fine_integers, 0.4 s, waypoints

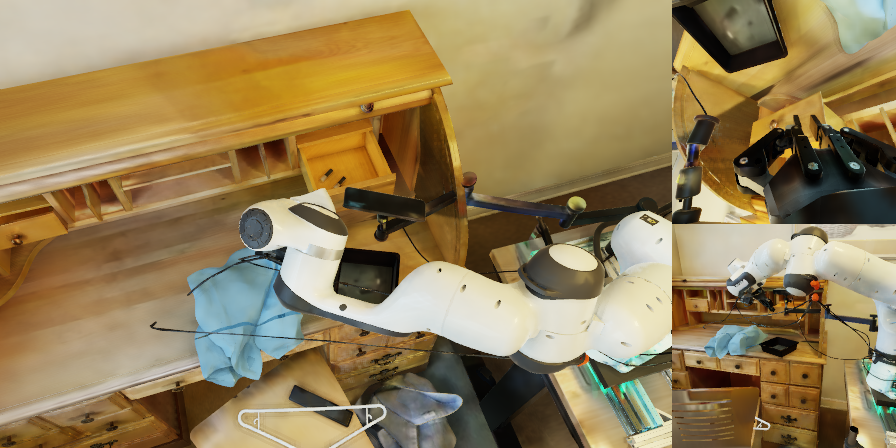R 574 -386 407, -44 -48 -75, 75 -66 -1, 20. Camera 722 260 1411, -14 -51 -85, -96 27 0
57427,-38592,40727,24689,11173,-9331,2022

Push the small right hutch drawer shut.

57026,-47685,40420,24132,11435,-9469,2029
